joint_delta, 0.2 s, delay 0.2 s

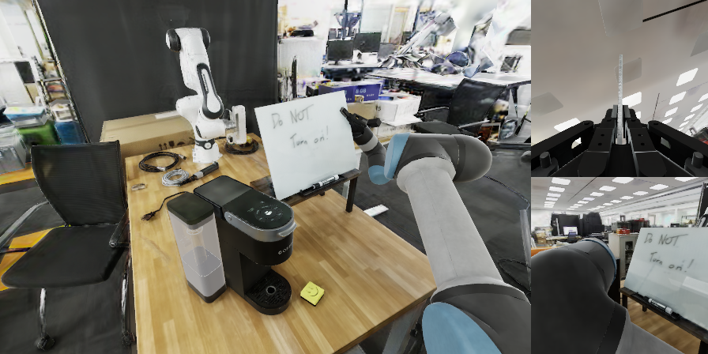R joints -230 -13 44 -141 51 -30, 722 -416 409, 33 60 73, 93 -7 -36, 5. Camera 156 415 682, 68 -54 -49, -63 -77 -3

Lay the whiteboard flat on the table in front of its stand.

R498500505472535482495
